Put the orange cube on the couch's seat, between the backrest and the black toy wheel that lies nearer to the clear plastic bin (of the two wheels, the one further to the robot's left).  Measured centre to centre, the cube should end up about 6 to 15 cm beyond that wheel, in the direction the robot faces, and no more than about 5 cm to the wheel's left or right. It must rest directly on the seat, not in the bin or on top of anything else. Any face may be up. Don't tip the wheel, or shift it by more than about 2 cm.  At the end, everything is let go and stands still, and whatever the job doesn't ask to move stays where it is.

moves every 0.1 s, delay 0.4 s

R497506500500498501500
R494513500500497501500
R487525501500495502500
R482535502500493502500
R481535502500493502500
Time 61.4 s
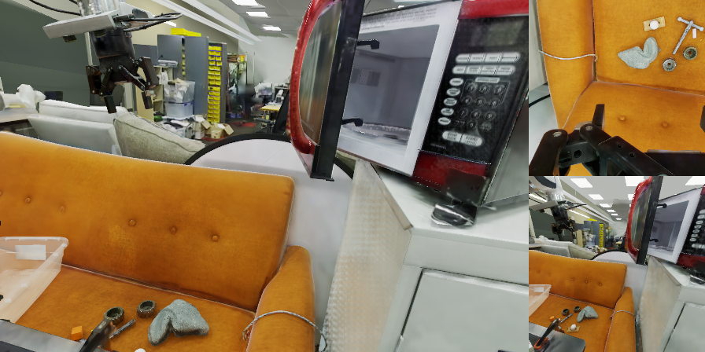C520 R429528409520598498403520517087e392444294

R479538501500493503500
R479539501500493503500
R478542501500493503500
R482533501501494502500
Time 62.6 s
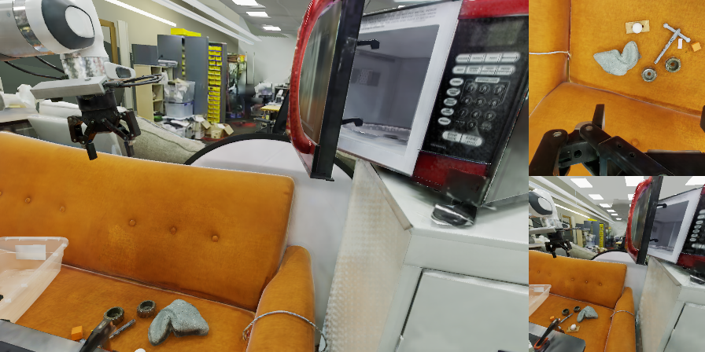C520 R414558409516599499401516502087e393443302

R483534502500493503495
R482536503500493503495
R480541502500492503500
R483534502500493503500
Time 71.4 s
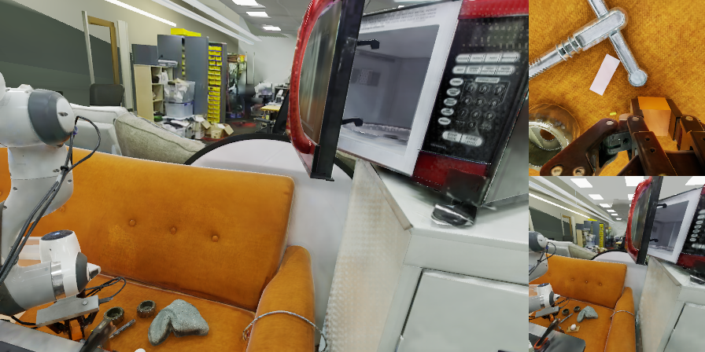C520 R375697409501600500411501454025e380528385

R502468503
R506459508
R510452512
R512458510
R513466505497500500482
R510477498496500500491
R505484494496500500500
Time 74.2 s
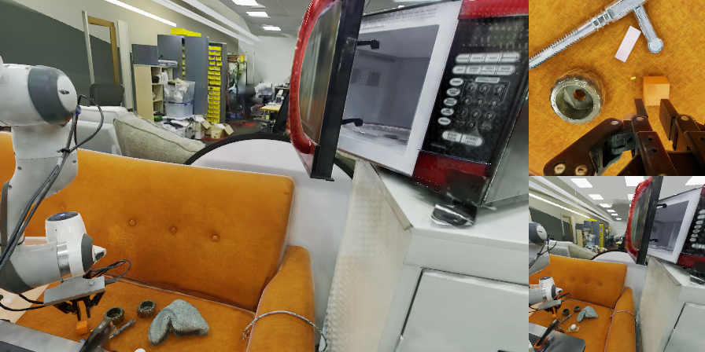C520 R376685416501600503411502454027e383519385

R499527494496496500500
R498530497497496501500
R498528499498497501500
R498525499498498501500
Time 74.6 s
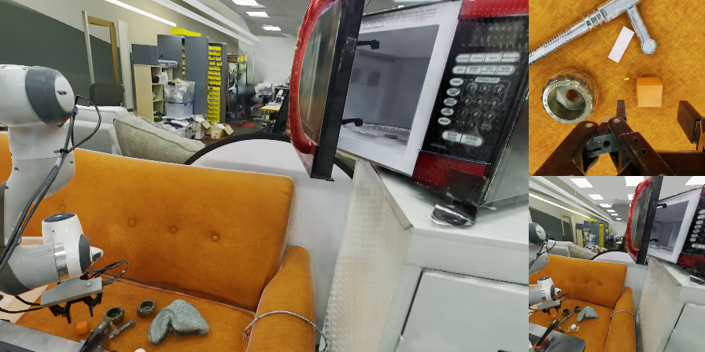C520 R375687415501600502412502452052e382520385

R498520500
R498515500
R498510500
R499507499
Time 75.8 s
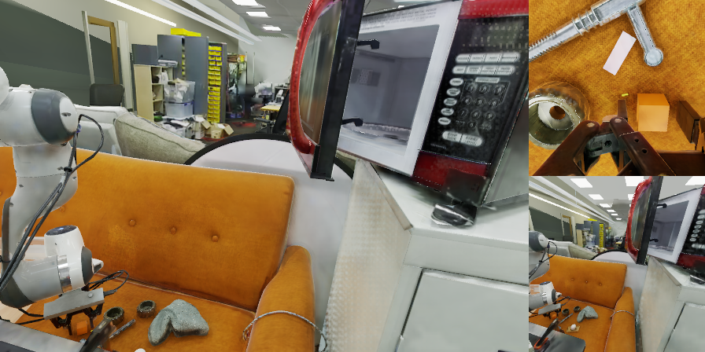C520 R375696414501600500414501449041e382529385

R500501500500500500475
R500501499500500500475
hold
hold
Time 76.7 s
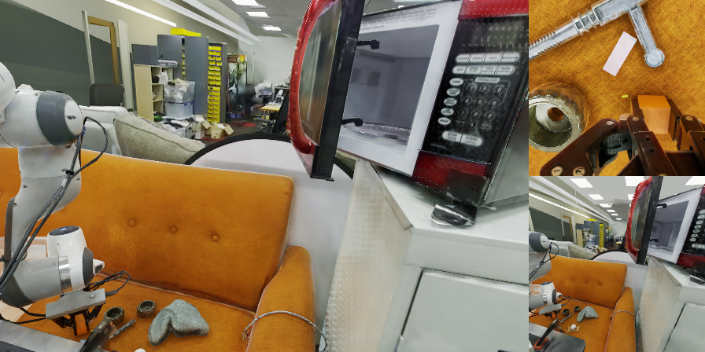C520 R375697414500600500414500449025e384529385

R501471501
R504460505
R506451506
R507455504
R507462501
R505472496
R503480493
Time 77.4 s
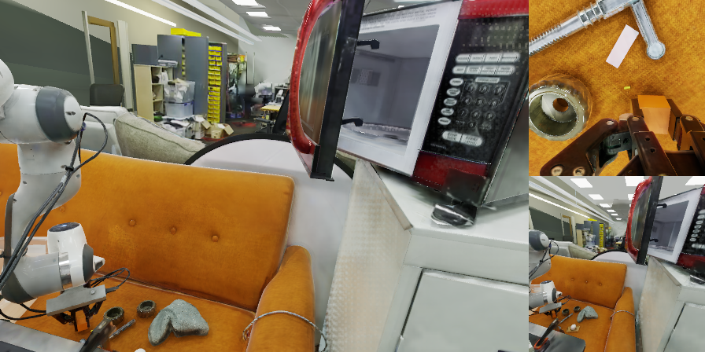C520 R375692417500600501414500449025e385525385

R501485492
R501487492
R501487493
R501488495
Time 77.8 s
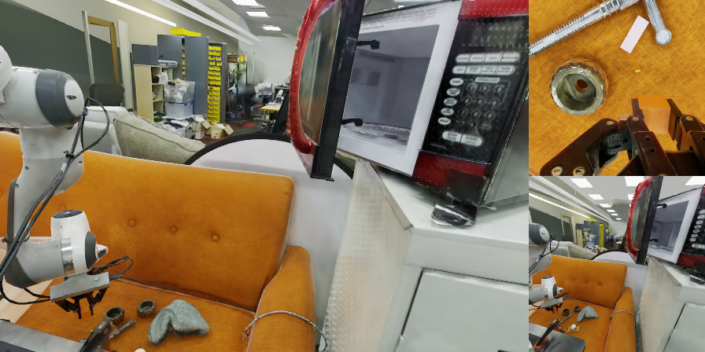C520 R377686419500600501414501450025e386519386

R501490497
R501494499
R500498499
hold
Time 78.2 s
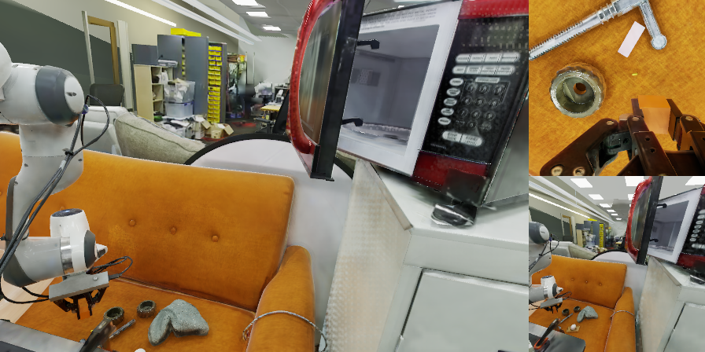C520 R377684417500600500414500449025e387517385

R499503500
R499503501
R500503501
R500503501
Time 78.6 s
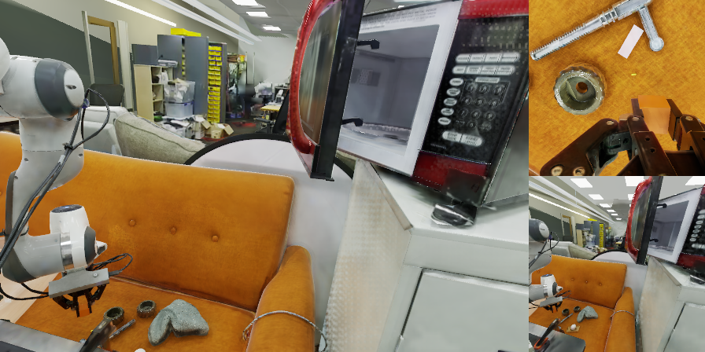C520 R377682417500600499414500449025e387515385

R500503501
R500503502
R500503502
R500503502
R500503502
R500503502
R500502502
R500502502
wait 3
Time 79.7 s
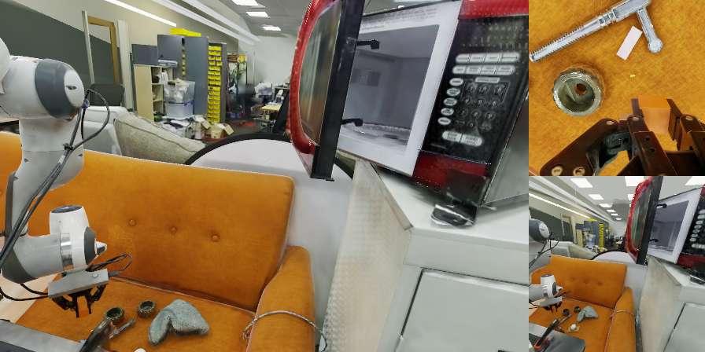C520 R377682417500600499414500449025e387515385

hold
hold
R503499505
R506498510
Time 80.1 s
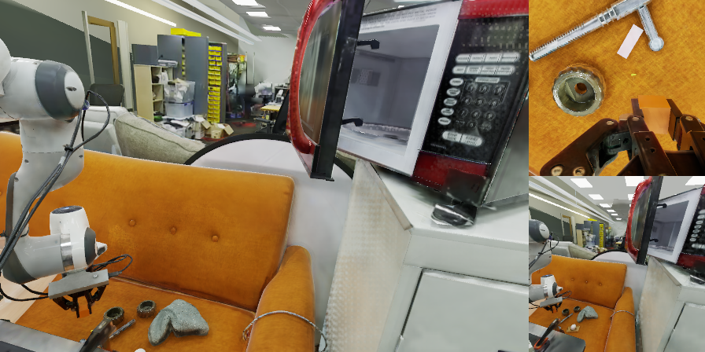C520 R377683417500600500414500449025e388515385

R514497521
R521497531
R517497526
R518498530
R519500532
R519501535
R520504539500497501490
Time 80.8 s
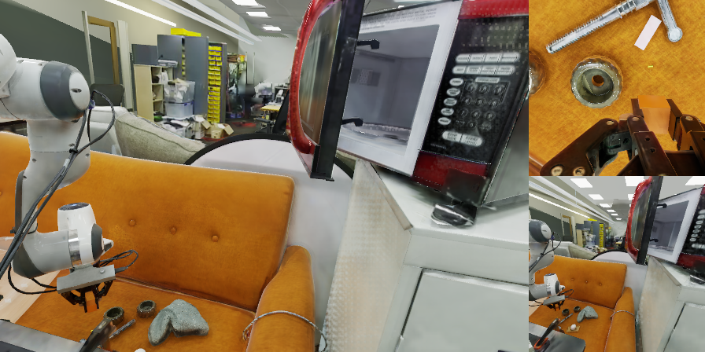C520 R382682424501600500413501451025e392516386

R521507540500497501490
R517509535499497501490
R515517534499497502490
R514524534500497502490
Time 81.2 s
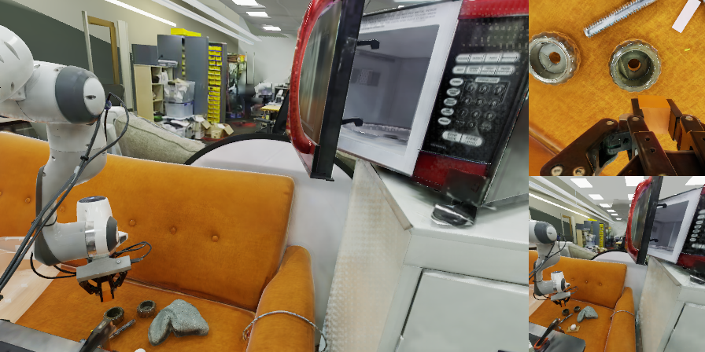C520 R389680434502600500412501452025e399517386

R508522525500497502490
R504529518500497502490
R500534513500497502490
R497536510500497502490
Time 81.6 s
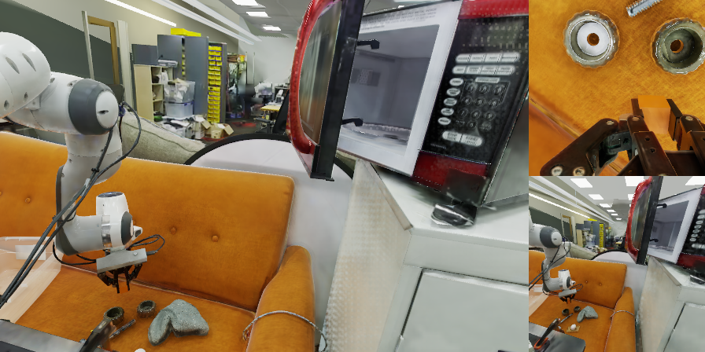C520 R397683446502600500413502452025e405524386

R496537508500497503490
R495532506500497503490
R495527506500498503490
R495519506500498502490
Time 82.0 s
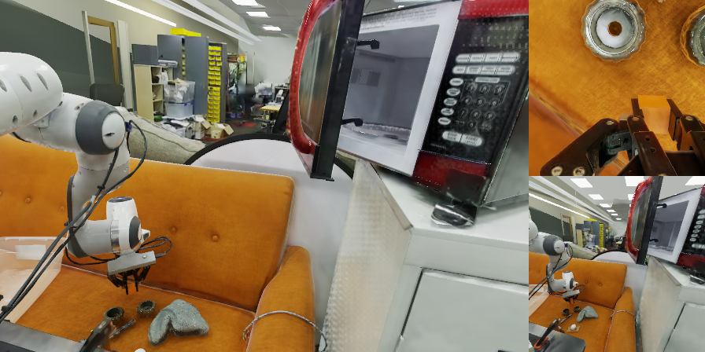C520 R399690448503600500413502451025e407532385

R494512505
R494507504499498502523
R494504503499498502523
R494503502499497502523
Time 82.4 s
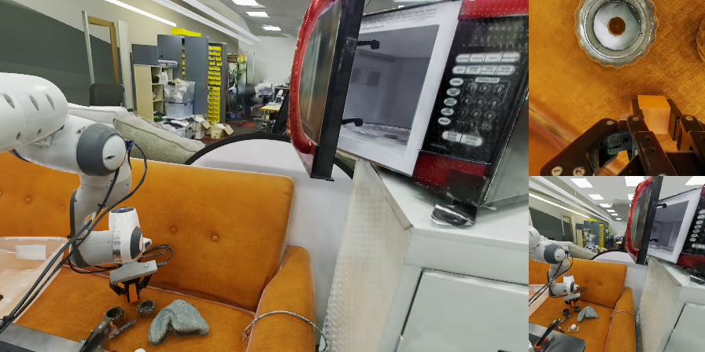C520 R400698449502600500413502451025e407540384

R493501501499497502516
R493496500499497502507
R494491500500498502500
R495478499
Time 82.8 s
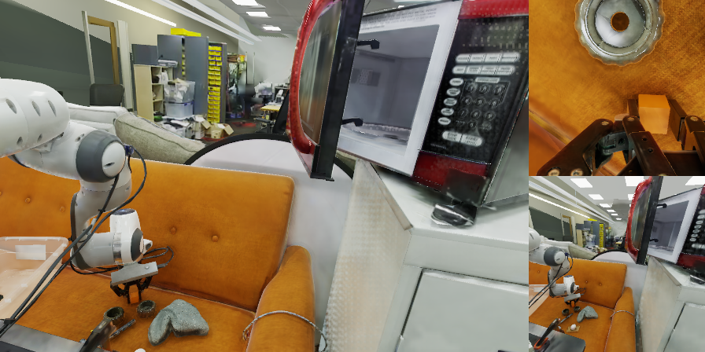C520 R400699450502600500413502451040e407542384

R496465497
R495448491499498502509
R494435484499498502509
R493428474499499502524e498415503
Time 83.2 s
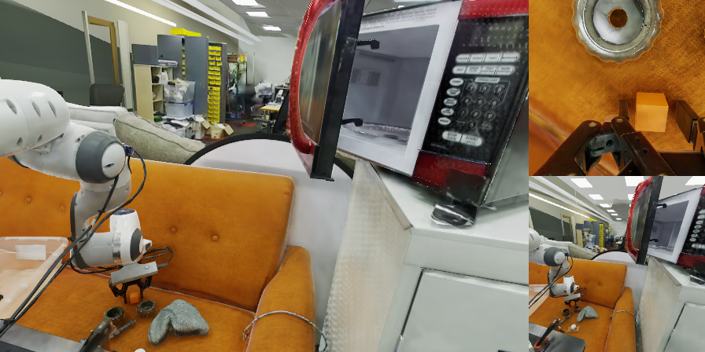C520 R399699450502600500413502451047e407540384

R492425465499499501517e496410498
R493433460498499501526
R495442458498500500517
R497456463499501500512
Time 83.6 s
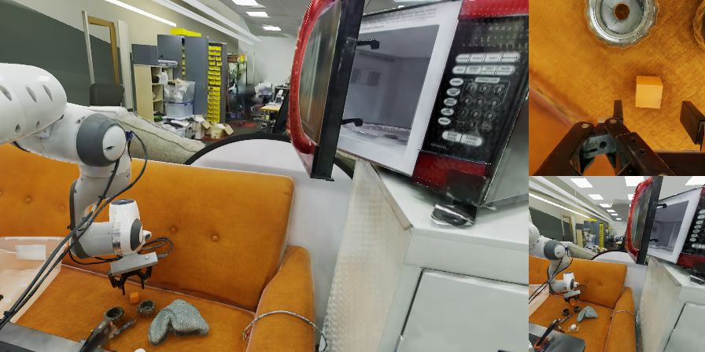C520 R398687452501600501414501450057e407530385

R498468469
R499478477
R500485484
R500489489
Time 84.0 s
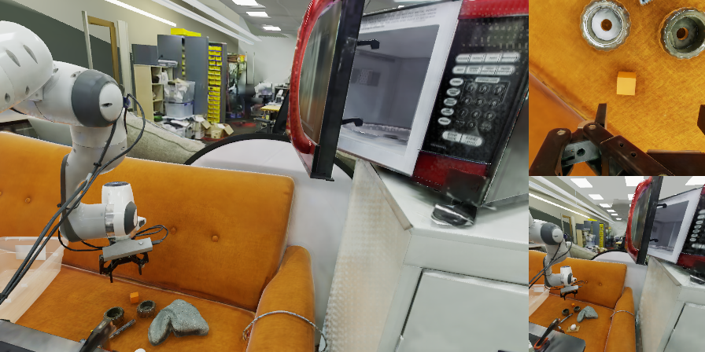C520 R396672445500600500414500449084e407514385

R500490491
R500491492
R500491493
R500491494
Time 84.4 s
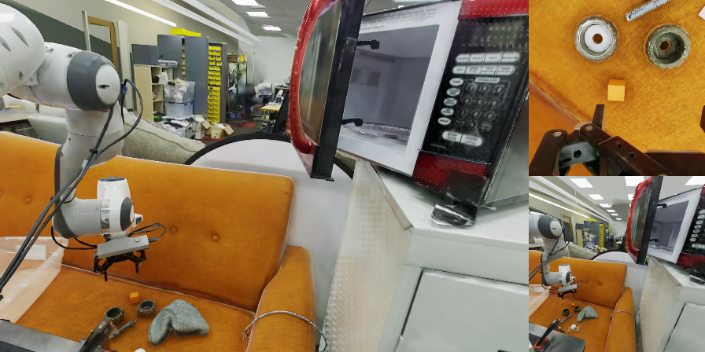C520 R396669441500600499414499449087e407508384

R500493495
R499496497
R499499499
hold
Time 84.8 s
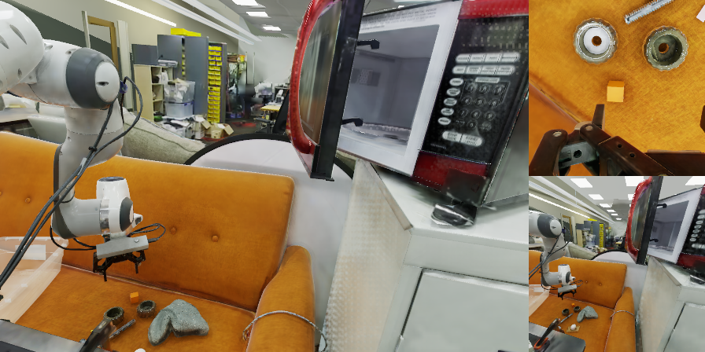C520 R396667440500600500414500450087e407506383

R500502501
R500502501
R500502501
R500502501
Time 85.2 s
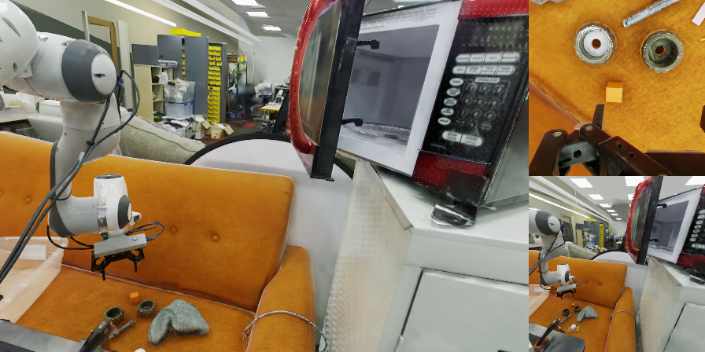C520 R395666439500600500414500450087e406504383

R500502501
R500502501
R500502501
R500502501
R500502501
R500502501
R500502501
R500502501
R500502501
R500502502
R500501502
R500501502
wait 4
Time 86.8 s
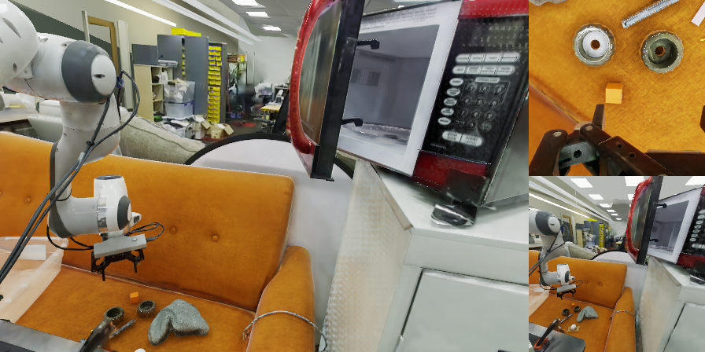C520 R396666439500600500413500450087e406505383

hold
hold
hold
hold
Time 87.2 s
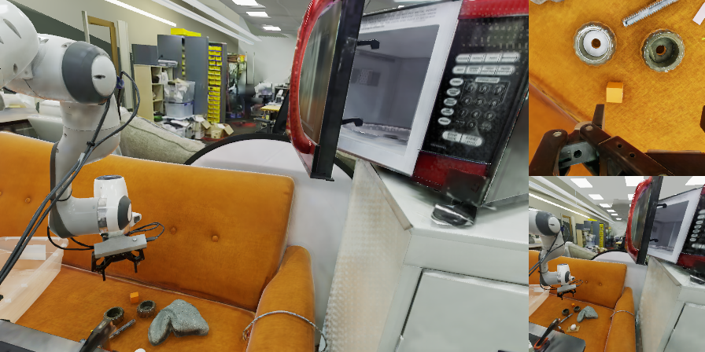C520 R396666439500600500413500450087e406505383

hold
hold
hold
hold
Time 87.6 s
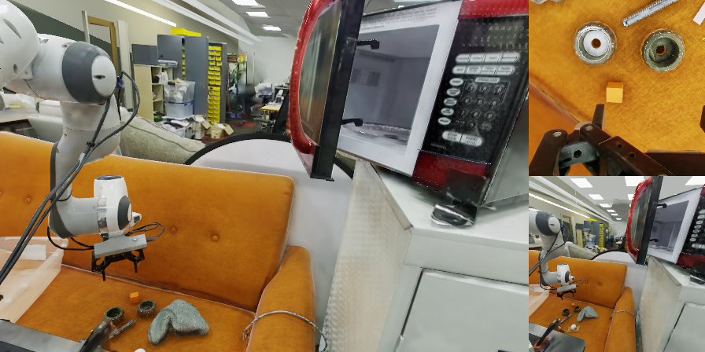C520 R396666439500600500414500450087e406505383

hold
hold
hold
